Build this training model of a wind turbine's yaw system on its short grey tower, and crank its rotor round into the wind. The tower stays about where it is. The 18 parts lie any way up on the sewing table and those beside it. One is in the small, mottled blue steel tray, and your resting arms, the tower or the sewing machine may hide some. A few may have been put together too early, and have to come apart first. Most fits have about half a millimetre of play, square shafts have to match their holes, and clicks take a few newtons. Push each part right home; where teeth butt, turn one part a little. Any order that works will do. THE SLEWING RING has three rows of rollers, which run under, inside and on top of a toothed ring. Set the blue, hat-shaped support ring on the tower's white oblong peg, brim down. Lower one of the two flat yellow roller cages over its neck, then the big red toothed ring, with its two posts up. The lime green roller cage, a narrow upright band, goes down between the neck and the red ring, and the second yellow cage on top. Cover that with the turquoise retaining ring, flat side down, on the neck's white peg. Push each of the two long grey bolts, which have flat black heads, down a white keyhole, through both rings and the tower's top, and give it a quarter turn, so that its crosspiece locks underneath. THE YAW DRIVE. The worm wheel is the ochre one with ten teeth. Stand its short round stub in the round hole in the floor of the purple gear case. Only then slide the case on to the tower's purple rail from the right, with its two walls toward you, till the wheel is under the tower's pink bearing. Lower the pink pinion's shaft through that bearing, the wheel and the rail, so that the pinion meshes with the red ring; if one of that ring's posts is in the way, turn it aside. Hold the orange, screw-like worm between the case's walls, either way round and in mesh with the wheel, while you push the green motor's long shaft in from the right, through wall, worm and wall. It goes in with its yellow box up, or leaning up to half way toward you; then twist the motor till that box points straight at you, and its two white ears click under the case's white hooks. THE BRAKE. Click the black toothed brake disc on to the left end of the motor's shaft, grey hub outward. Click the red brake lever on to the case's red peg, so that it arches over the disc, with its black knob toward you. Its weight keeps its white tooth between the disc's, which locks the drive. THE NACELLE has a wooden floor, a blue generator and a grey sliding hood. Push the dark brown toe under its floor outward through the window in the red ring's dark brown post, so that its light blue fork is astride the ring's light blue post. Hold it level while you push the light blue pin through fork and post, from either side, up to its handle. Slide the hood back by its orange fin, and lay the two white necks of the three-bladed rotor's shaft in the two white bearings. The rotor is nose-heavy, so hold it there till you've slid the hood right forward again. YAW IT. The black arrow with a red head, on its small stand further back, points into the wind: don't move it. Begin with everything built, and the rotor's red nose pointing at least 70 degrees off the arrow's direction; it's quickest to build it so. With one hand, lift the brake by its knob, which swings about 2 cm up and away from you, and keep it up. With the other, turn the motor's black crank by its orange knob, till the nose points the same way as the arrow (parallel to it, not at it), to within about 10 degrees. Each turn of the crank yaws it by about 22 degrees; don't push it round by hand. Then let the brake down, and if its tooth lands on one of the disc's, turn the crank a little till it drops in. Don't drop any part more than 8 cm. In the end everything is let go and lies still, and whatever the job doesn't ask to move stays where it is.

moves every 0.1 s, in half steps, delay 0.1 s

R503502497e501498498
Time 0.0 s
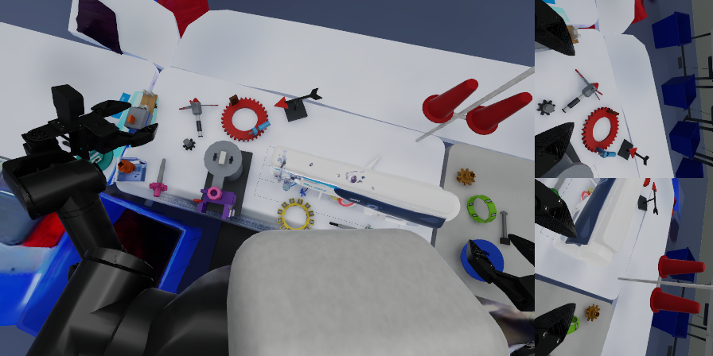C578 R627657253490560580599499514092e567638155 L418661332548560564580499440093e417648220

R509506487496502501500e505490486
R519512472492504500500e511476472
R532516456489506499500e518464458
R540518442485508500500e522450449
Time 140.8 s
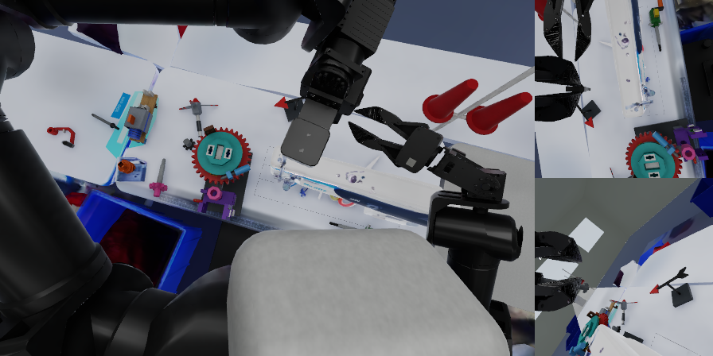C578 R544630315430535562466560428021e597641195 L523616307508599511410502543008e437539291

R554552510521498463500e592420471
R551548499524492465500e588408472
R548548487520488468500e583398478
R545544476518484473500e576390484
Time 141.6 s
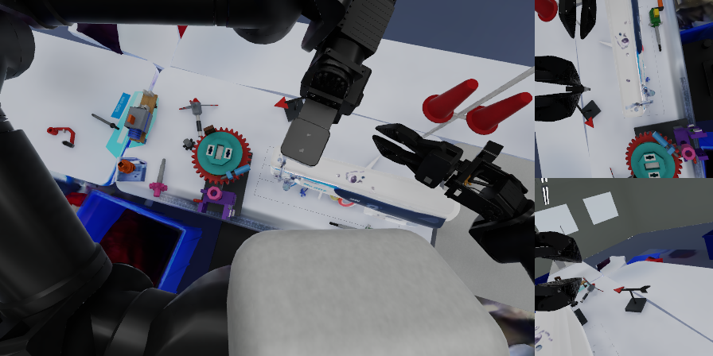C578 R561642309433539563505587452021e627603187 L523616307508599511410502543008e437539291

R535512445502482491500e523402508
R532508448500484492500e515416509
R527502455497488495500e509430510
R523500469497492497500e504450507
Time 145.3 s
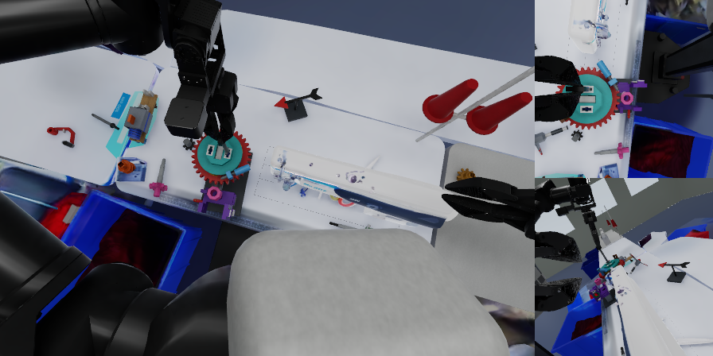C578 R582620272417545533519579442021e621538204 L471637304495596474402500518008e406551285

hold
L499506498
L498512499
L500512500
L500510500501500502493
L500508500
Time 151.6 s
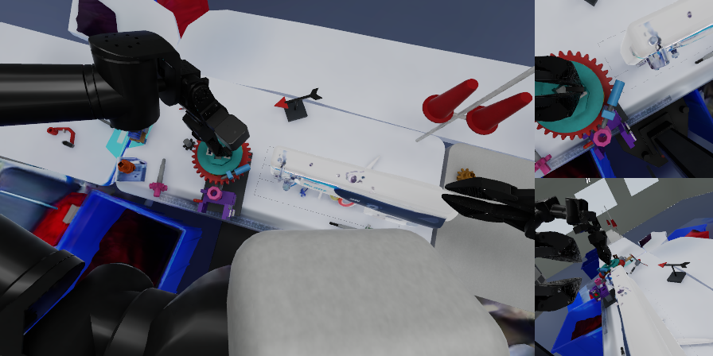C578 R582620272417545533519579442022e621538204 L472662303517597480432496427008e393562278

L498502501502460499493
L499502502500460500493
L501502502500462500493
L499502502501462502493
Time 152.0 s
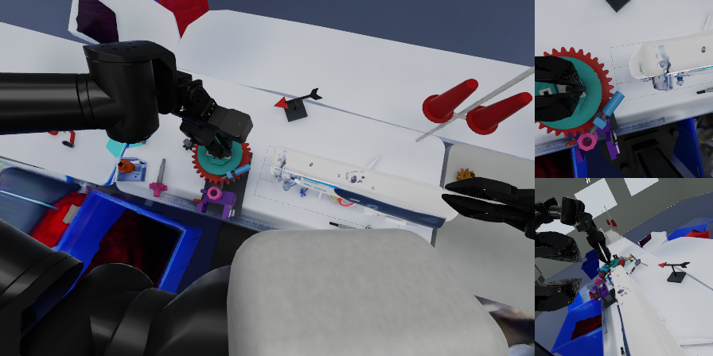C578 R582620272417545533519579442022e621538204 L472662303522597486456497410008e391563276

L499502502501462502493
L499502502502462499493
L498502501502478499514
L498502501500494500512
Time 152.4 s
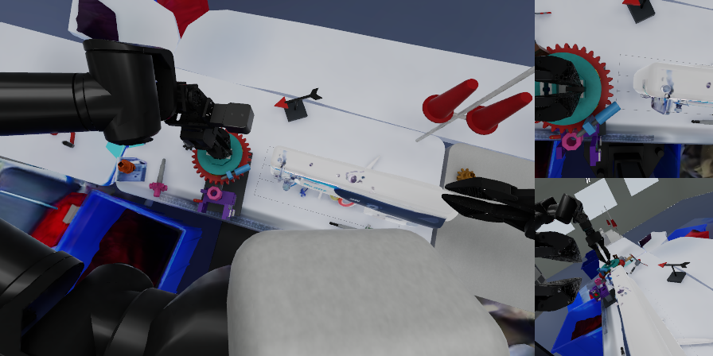C578 R582620272417545533519579442022e621538204 L472662303525597492480497402008e391563276

L500502500500498500510
L501500502
hold
hold
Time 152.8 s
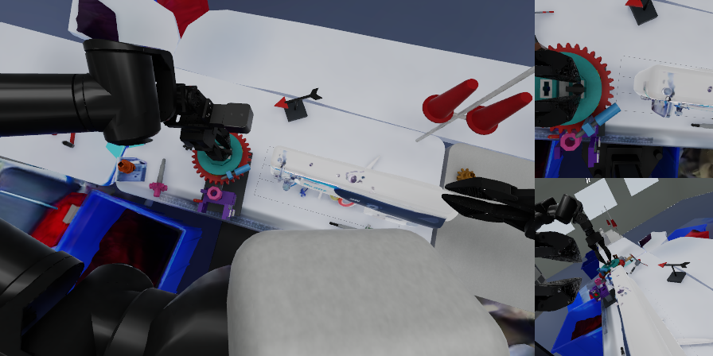C578 R582620272417545533519579442022e621538204 L472662303525597492482497402018e391564276

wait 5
L492478502e496494493
L477438506501500504500e483488474
L476428511e480488470
L494456510e487494483
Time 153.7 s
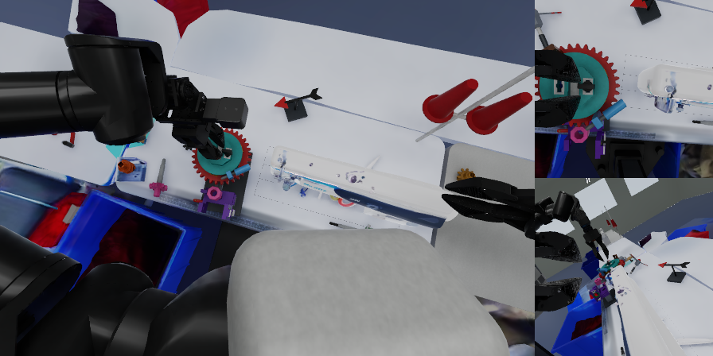C578 R582620272417545533519579442022e621538204 L468655303523597491482495402018e389563273

L499486504
hold
hold
hold
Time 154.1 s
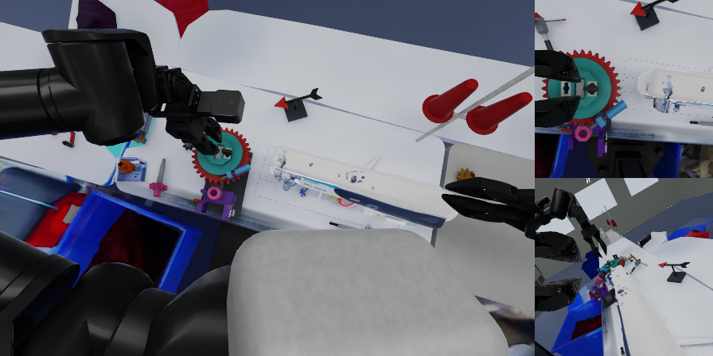C578 R582620272417545533519579442022e621538204 L467652304523597493482497402018e387563271

hold
L507496504501500498500e500504500
L522490519501502489500e496514499
L537480538503504481500e490528494
L538468556505506474500e482540488
L527460569509510471500e478548479
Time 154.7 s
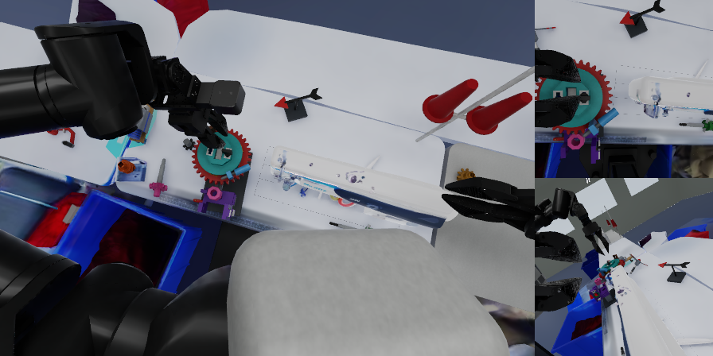C578 R582620272417545533519579442022e621538204 L473649309532595494479500402018e386566271

L495460582512510474500e473552470
L454466585514508482500e471548460
L408476582516506492500e468542449
L362488572516504506500e468532442
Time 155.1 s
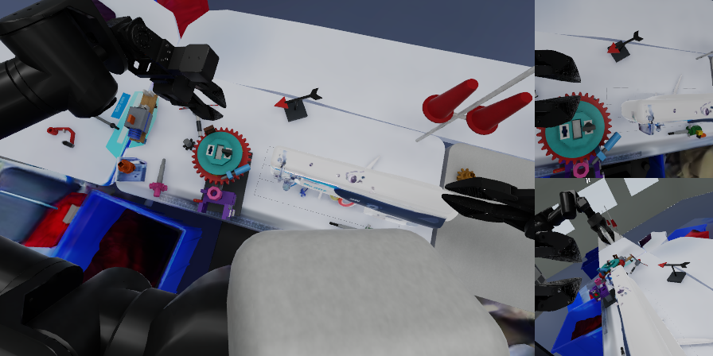C578 R582620272417545533519579442022e621538204 L469641324545589499471513405018e381575265

L322498554513502519500e471518437
L298504533510502530500e473506437
L286506513506502538500e478494442
L294500495501500541500e482482449
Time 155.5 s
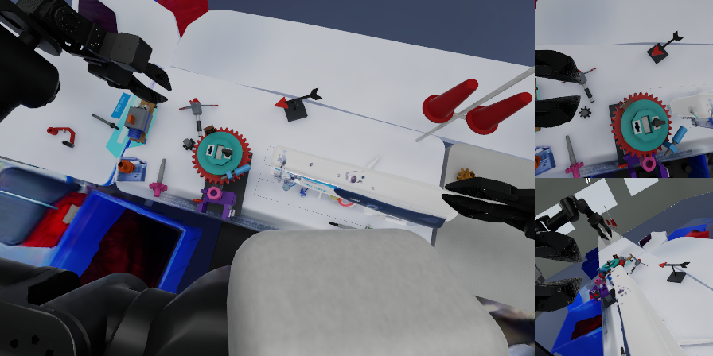C578 R582620272417545533519579442022e621538204 L433641333530595505464516408018e375579253

L318492484498498540500e489478457
L359488482498500532500e492480469
L415490485497500519500e495488481
L465496493498498509500e498494494
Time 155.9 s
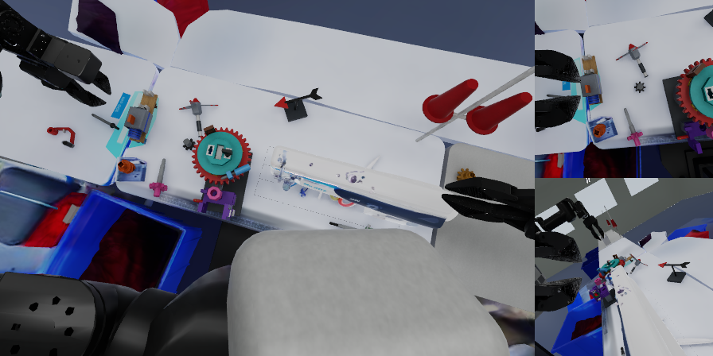C578 R582620272417545533519579442022e621538204 L400640330505600504460505408018e373576245

L494500500
hold
hold
hold
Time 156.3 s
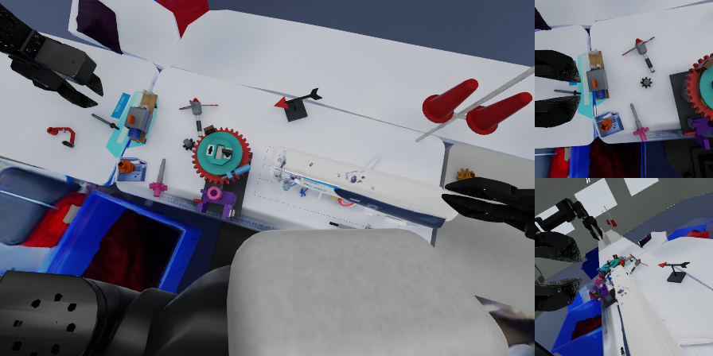C578 R582620272417545533519579442022e621538204 L397640330503600503461504408018e373575245

L496504509e501500504
L483518531505502503500e504502515
L466538559510502506500e508508531
L452562575512504507500e511514543
L442586578510504508500e516524552
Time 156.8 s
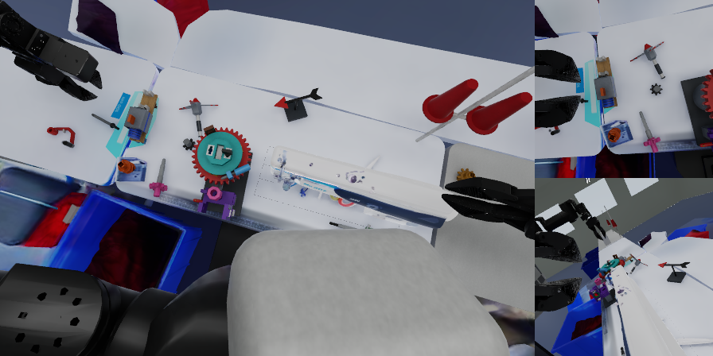C578 R582620272417545533519579442022e621538204 L392645339500600509459508409018e374576249

L434610569508506508500e521536555
L430634548504506507500e522546552
L428652517498504507500e524558543
L432658487495504503500e523568533
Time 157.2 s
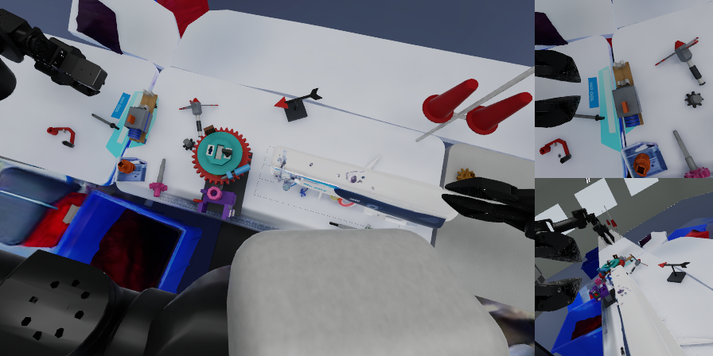C578 R582620272417545533519579442022e621538204 L379667352495599516454512412018e378583259

L440654460492502500500e522568519
L443638443489500499500e518560512
L458606445491500498500e514546507
L475566459494498500500e508530500
